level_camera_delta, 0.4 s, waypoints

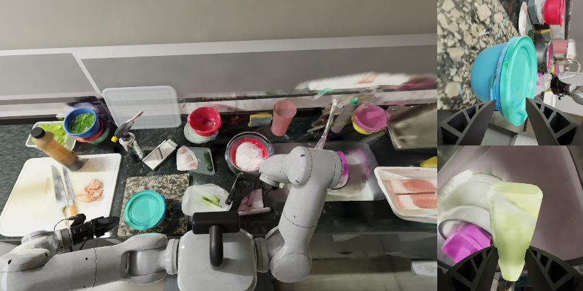R 321 1041 477, 43 84 33, -80 19 57, 26. L -426 985 236, 76 46 46, 39 -89 24, 44. Camera 1136, 0 85 52, 100 0 0

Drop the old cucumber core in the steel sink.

R517512491499503500474 L500500500500500500501
